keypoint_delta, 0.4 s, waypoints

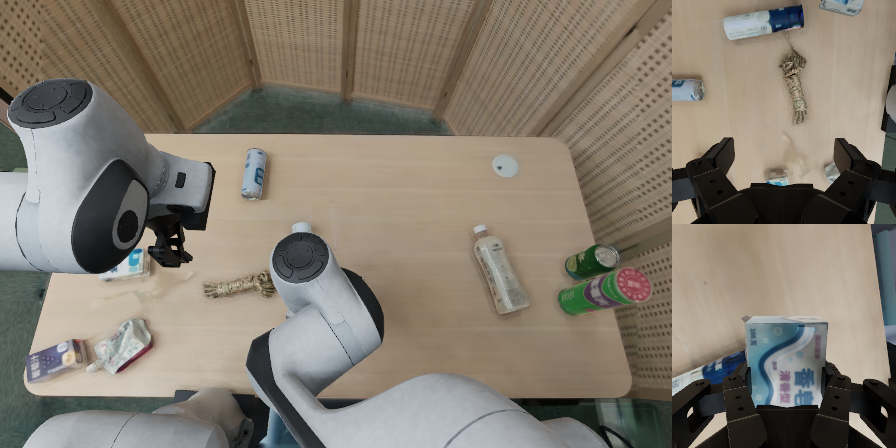R -44 752 112, 0 100 -4, -27 -4 -96, 51. L -249 589 216, 1 100 -1, -3 -1 -100, 85. Camera 906, 0 93 37, 100 0 0

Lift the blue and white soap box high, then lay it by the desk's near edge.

R487523428487497473516503548
